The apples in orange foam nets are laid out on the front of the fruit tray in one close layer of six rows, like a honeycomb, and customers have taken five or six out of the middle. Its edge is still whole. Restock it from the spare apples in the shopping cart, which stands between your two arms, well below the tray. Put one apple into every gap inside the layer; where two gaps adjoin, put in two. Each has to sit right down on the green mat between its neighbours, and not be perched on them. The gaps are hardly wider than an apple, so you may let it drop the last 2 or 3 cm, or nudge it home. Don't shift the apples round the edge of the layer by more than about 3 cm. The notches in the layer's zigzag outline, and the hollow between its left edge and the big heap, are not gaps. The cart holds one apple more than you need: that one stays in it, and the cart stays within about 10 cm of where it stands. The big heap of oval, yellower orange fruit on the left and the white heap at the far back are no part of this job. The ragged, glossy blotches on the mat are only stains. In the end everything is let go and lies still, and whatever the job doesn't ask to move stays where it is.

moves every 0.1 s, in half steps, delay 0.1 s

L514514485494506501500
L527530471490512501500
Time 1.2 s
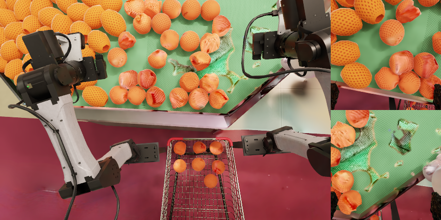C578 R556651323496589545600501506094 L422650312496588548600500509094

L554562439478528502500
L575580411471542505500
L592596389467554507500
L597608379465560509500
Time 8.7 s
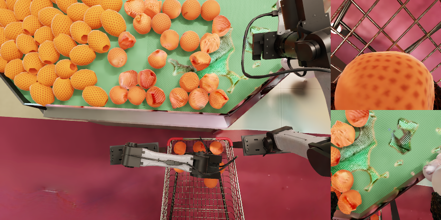C578 R556652323496590544600501506094 L507840223497598481429485431087

R492510477500494496500 L502498502500500500488
R491508473502492496500 L502496502500500498488
R493506469504492496500 L502484500502500498488
R495508469504492496500 L504472496502502500488
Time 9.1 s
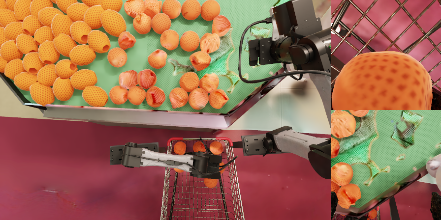C578 R554656319496592540599500510094 L507840223497598481429484432077

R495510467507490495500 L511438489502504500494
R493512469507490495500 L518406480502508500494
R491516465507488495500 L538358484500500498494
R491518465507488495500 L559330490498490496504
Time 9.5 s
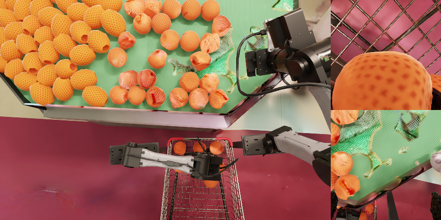C578 R552660313496592538599498517094 L498832223488598483428480433076

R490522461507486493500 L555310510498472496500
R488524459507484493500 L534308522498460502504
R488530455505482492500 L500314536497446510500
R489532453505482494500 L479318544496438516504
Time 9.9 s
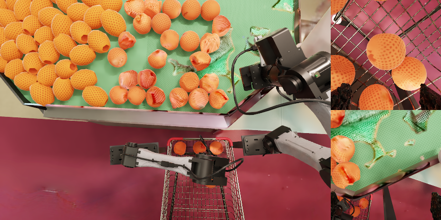C578 R549666305495593536596494528094 L503802225492598482437480425067

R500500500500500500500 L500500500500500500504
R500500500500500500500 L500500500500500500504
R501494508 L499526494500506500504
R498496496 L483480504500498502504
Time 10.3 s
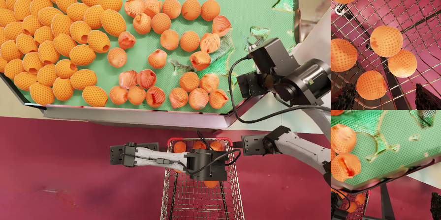C578 R549668303496594535595493530094 L499798227488597481443478421059

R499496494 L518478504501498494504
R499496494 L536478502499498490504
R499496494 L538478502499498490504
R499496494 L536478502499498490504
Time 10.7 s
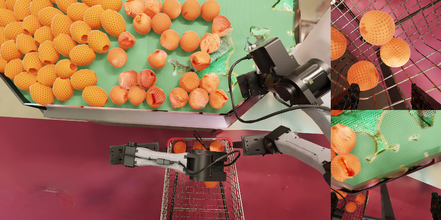C578 R549668303496594535595493530094 L497797227487597481443477421050

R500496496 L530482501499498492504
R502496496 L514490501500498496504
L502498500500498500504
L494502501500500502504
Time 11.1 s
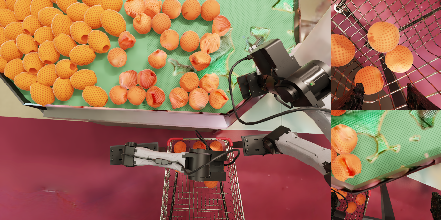C578 R549668303495593536595493531094 L501795227491598481443479421043

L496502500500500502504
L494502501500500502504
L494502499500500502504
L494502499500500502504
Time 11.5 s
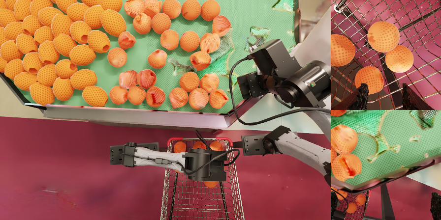C578 R549667303495593536595493531094 L501795227491598481443479421034

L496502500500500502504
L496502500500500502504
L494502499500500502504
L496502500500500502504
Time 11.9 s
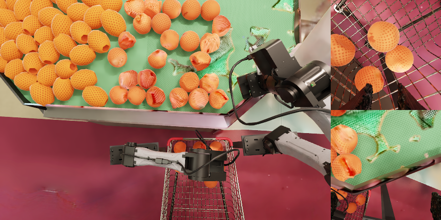C578 R549667303495593536595493531094 L501795227491598481443479421025

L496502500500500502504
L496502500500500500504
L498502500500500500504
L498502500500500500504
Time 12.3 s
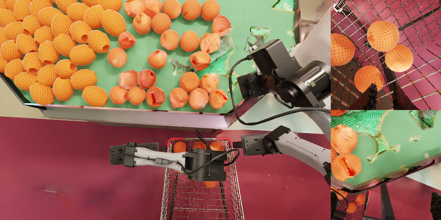C578 R549667303495593536595493531094 L501795227490598481443479421017

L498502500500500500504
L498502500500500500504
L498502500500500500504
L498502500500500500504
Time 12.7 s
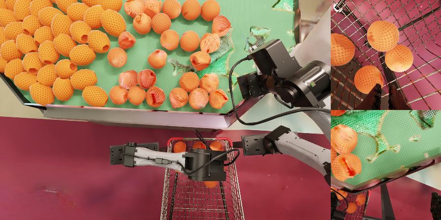C578 R549667303495593536595493531094 L501795227490598481443479421010

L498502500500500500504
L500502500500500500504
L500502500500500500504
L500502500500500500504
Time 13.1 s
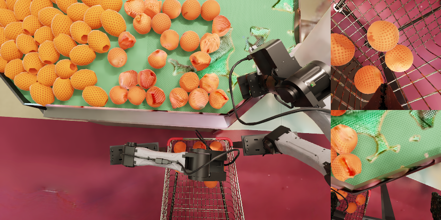C578 R549667303495593536595493531094 L501795227490598481443479421000

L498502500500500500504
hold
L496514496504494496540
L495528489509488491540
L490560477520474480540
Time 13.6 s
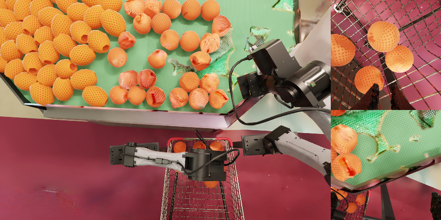C578 R549667303495593536595493531094 L502795227492598481444479420027

L481584468531460471540
L482600464536450461540
L497600468539440452529
L524578476531440447513
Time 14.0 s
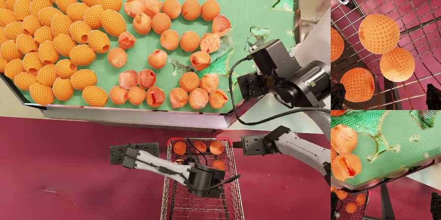C578 R549667303495593536595493531094 L489812221500600497453497412089

L546556481526444446505
L562526484515454453500
L557510492510464463500
L540500502507474475500
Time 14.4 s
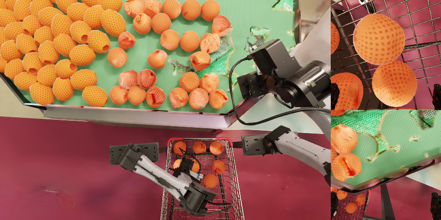C578 R549667303495593536595493531094 L491820217515599508468512406093

L528500505506482482500
L522498504503488486500
L520498502503492488500
L520498500503494488500
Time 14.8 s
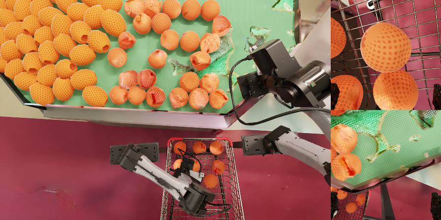C578 R549668302495593536595493531094 L493820218519598510476515404093

L518498500503496488500
L516498500503496490500
L510500499501498494500
L506500501
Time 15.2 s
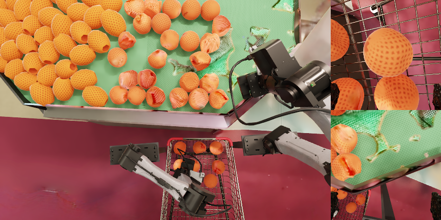C578 R549668302495593536595493531094 L495820218522597512479517404093

hold
hold
hold
hold
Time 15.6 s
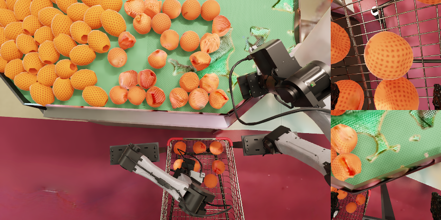C578 R549668302495593536595493531094 L495820218524596512479517404093

L502524502
L504550504500498500500
L503568508500496500500
L505570511500496500500
L511556511498494498500
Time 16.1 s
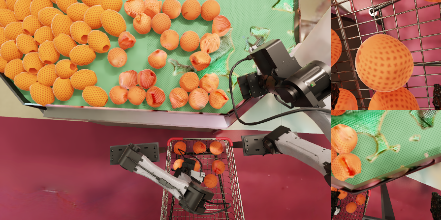C578 R549668302495593536595493531094 L496829217525596511480517403093

L513548511498494498500
L513544511498494498500
L515544508498494496500
L511536509
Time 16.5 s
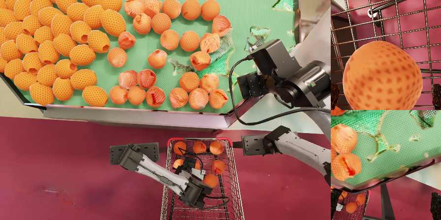C578 R549668302495593536595493531094 L498837218527596511483516403093

L507526509
L503512508
L501504506
L499502506
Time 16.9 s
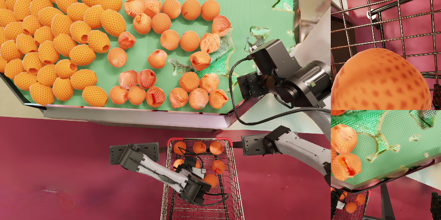C578 R549668302495593536595493531094 L500841219528595510485515402093

L497502506
L497500508
L495500508
L497500506
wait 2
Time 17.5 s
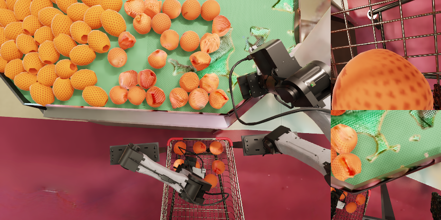C578 R549668302495593535595493531094 L500841219528595511485515402093

hold
hold
hold
hold
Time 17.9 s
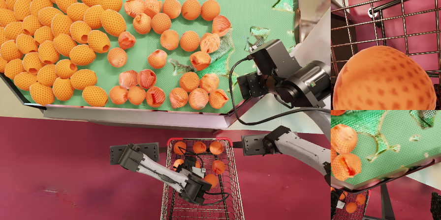C578 R549668302495593535595493531094 L499841220527596511485516402093

L504500498
R498502498 L504500498498500498494
R497506494500498500500 L502500498498500500494
R497508490500496500500 L502500498498500500488
R495508485500494500500 L502498498498500498488
